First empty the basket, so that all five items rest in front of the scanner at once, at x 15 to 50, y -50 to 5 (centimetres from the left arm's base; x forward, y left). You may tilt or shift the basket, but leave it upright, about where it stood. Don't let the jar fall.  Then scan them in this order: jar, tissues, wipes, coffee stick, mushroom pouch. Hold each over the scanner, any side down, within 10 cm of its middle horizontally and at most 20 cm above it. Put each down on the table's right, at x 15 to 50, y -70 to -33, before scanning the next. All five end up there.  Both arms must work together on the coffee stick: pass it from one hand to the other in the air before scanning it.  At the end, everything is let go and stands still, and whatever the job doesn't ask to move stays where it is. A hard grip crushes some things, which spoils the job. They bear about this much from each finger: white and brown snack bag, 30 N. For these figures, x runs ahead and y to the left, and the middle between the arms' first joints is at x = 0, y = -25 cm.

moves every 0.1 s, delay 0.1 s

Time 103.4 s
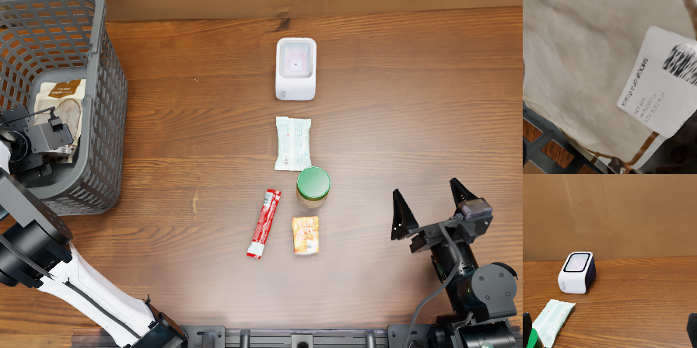C570 R559678310478503597596516522101 L366717349485588545529547417101

L512500516499498499500
L511496514
L508491509503498501500
L507487507504498502500
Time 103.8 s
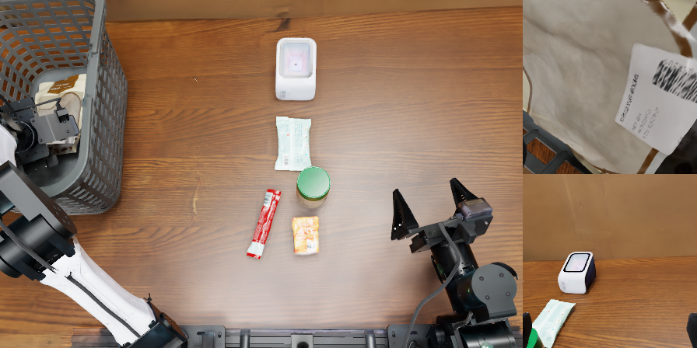C570 R559678310478503597596516522101 L369716353486589544529547416101

L506484504506498502500
L509480501506499502500
L510472502508499503500
L511466504509499503500
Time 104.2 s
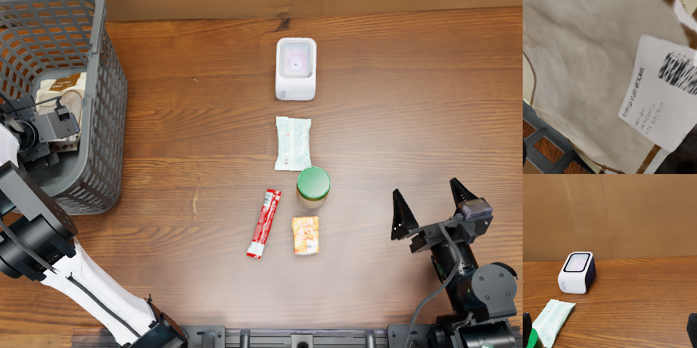C570 R559678310478503597596516522101 L368715354484586548529550419101

L513462508511500503500
L515461511512500503500
L517462516512501503500
L519462521513501502500
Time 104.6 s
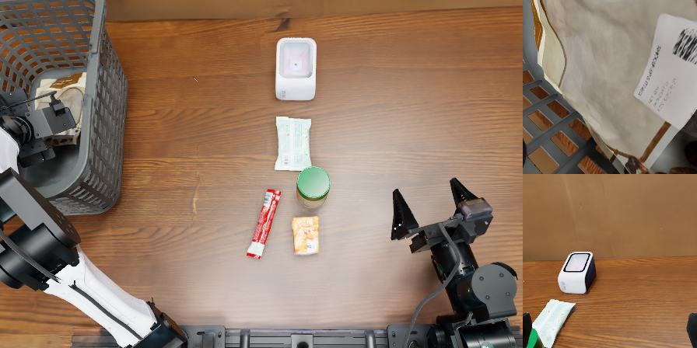C570 R559678310478503597596516522101 L368708356479581555527559424101

L517465526512501502500
L515467527511500501500
L512471524509500501500
L508472522508500501500
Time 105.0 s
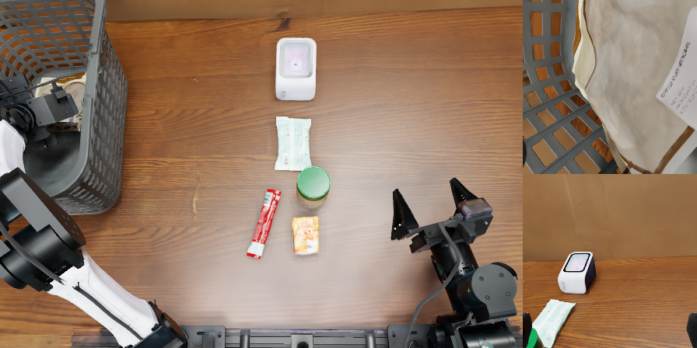C570 R559678310478503597596516522101 L370702363478575562525566429101

L506477519507500501500
L506482516505500500500
L506486515504500500500
L507489516504500500500
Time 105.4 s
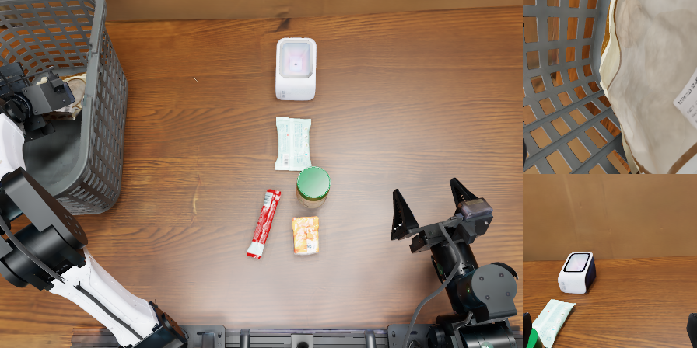C570 R559678310478503597596516522101 L370696367476571566524571433101

L508495513
L508499510
L507499508
L507498508
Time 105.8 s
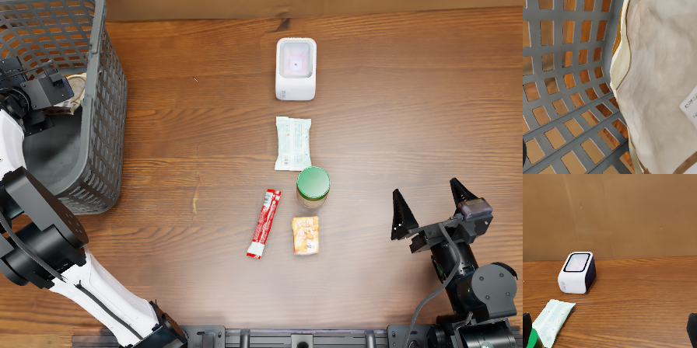C570 R559678310478503597596516522101 L370694369476570567523572434101

L507498508
L506499506
L503499504
hold
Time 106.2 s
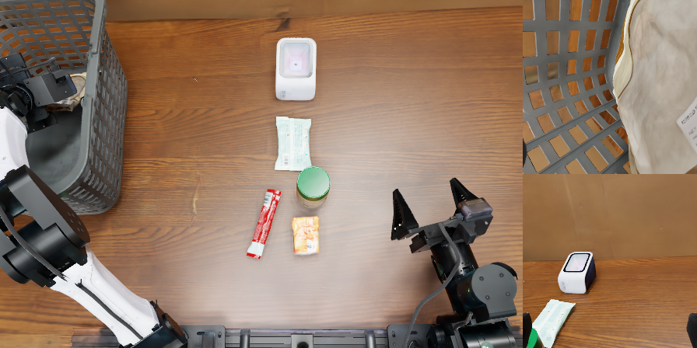C570 R559678310478503597596516522101 L372694371476569568524572435101

hold
hold
hold
L499500499499500500495
L499500499499500500495
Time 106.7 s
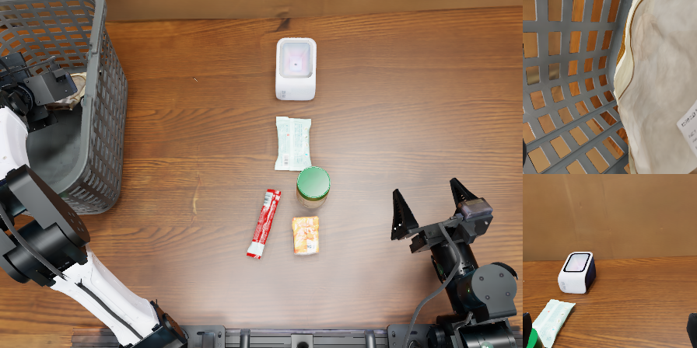C570 R559678310478503597596516522101 L372694371476569569524572435100

L500501499499500500493
L500502498499500500493
L500502498499500500493
L500501498499500500493
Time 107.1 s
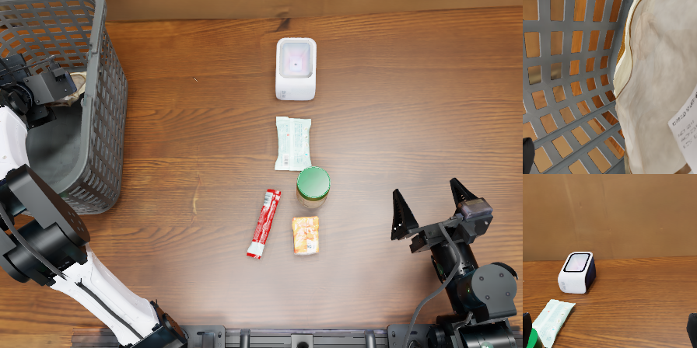C570 R559678310478503597596516522101 L372693371476569569524573435090

L500501499499500500493
L500501499500500500493
L499500500500500500493
L499500500500500500493
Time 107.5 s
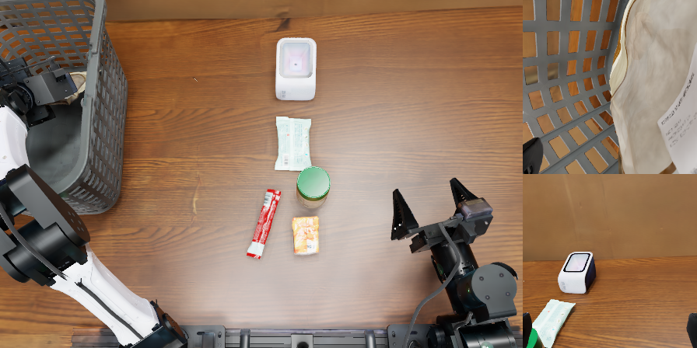C570 R559678310478503597596516522101 L372694371476569568524572435080

L499500500500500500493
L499500500500500500493
L500500500500500500493
L500500500500500500493
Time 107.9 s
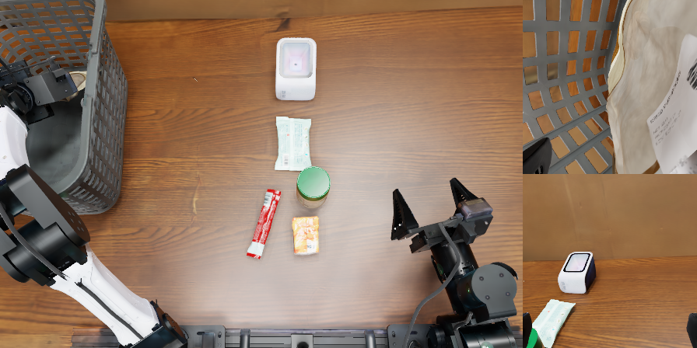C570 R559678310478503597596516522101 L372694371476570568524572435069

L499499500500500500493
L500499500500500500493
L500499500500500500493
L500499500500500500493
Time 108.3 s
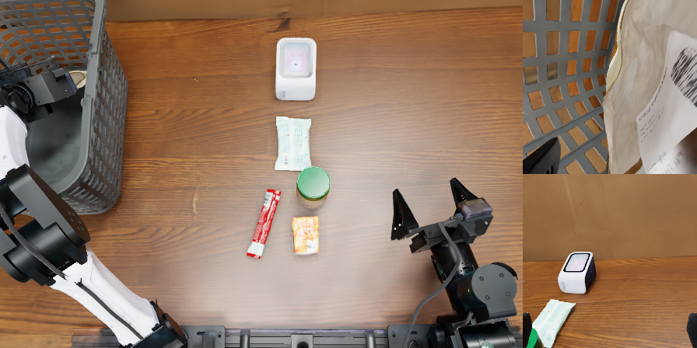C570 R559678310478503597596516522101 L372694371476570568524572435059

L500499500501500500493
L499499500501500500493
L500500500500500500493
L500500500500500500493
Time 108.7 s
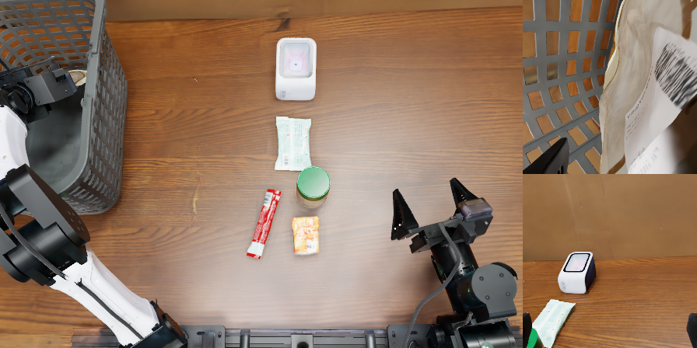C570 R559678310478503597596516522101 L372694371476570568524572435048

L500500500500500500493
L500500500500500500493
L500500500500500500493
L500500500500500500493
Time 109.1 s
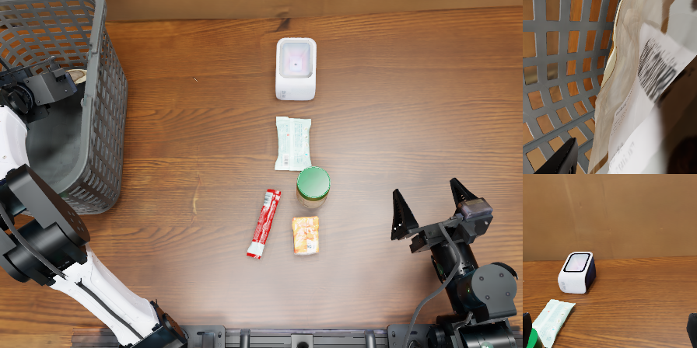C570 R559678310478503597596516522101 L372694371476570568524572435037

L500500500500500500493
L500500500500500500493
L500500500500500500493
L500499500501500500493
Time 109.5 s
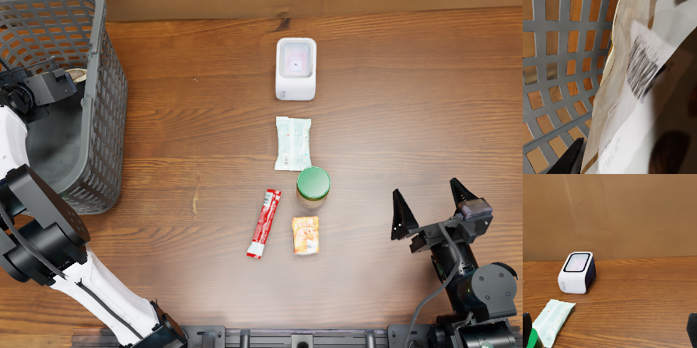C570 R559678310478503597596516522101 L372694371476570568524572435029

L500499500501500500493
L500500500501500500493
L500500500501500500493
L501500500501500499493
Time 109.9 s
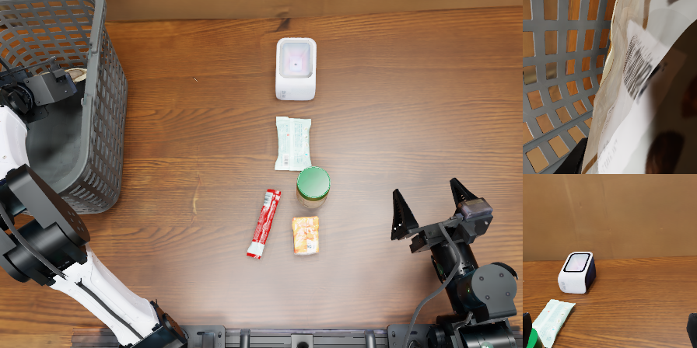C570 R559678310478503597596516522101 L372694371476570568524572434024

L501500500501500499493
L501500500501500499495
L501500500501500499506
hold
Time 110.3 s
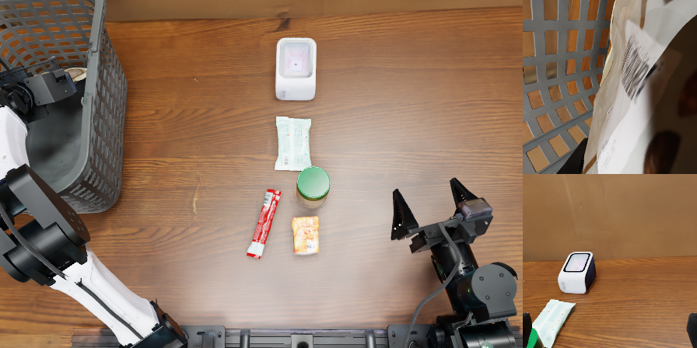C570 R559678310478503597596516522101 L372694371476569568523572435022

hold
hold
L502500500
hold
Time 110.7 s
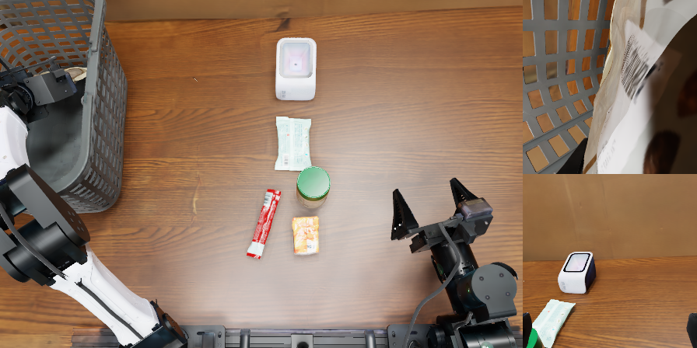C570 R559678310478503597596516522101 L371694371476569568524572435022

hold
L502491494
L502482489501501500500
L503468481502501501500
L505453475503501502500
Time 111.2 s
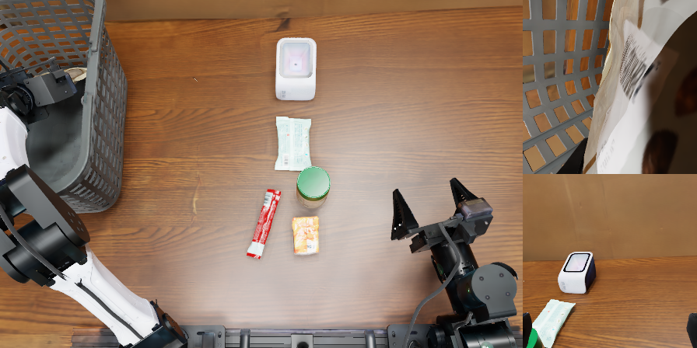C570 R559678310478503597596516522101 L372694370477570568525572435022

L504435470507501505500
L504425468510500507500
L512425470512501508500
L519428474513501508500
